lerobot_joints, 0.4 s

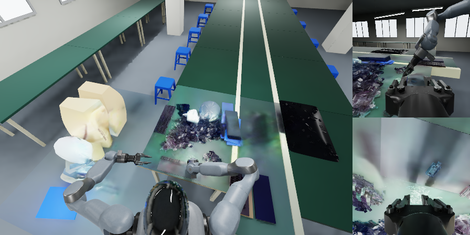R joints 17 51 -86 104 -60 -4 -59, 513 -156 16, 57 -7 -82, 2 100 -7, 28. L joints 7 -27 50 -70 -71 -27 77, 440 190 184, 1 -99 -17, -100 -1 -1, 43. Camera -45 -37 1284, 64 2 -77, 1 -100 -2
{"right_j1.pos": 16.8, "right_j2.pos": 50.9, "right_j3.pos": -86.5, "right_j4.pos": 104.0, "right_j5.pos": -60.2, "right_j6.pos": -3.5, "right_j7.pos": -59.1, "right_grip.pos": 27, "left_j1.pos": 7.0, "left_j2.pos": -26.8, "left_j3.pos": 50.2, "left_j4.pos": -69.8, "left_j5.pos": -71.0, "left_j6.pos": -26.7, "left_j7.pos": 77.2, "left_grip.pos": 41}

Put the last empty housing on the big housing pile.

{"right_j1.pos": 17.3, "right_j2.pos": 50.6, "right_j3.pos": -86.3, "right_j4.pos": 104.6, "right_j5.pos": -59.9, "right_j6.pos": -3.2, "right_j7.pos": -59.4, "right_grip.pos": 34, "left_j1.pos": 7.0, "left_j2.pos": -26.8, "left_j3.pos": 50.2, "left_j4.pos": -69.8, "left_j5.pos": -71.0, "left_j6.pos": -26.7, "left_j7.pos": 77.2, "left_grip.pos": 41}
